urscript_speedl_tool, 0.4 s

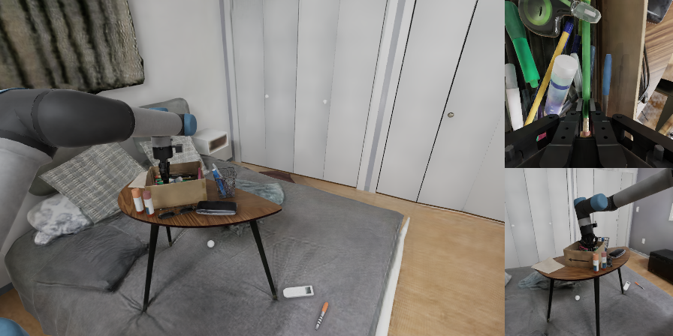R -361 490 943, 2 98 -22, 20 -22 -95, 6. Camera 572, -1 41 91, 100 2 0

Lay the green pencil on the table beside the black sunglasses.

speedl(in_tool([0.002, 0.009, -0.044, 0.00, -0.34, -0.05]), a=5)
rq_move(254)
